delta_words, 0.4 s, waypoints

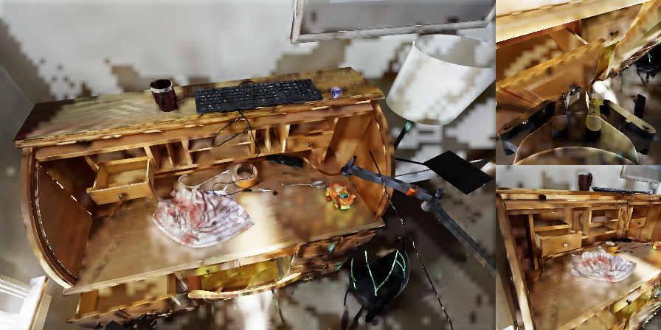R -364 985 136, 25 72 65, 93 1 -37, 36. Camera 1054, 0 74 67, 100 1 0

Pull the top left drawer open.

R right 7 up 1 near 24 tipaway 1 tipright 1 open 1
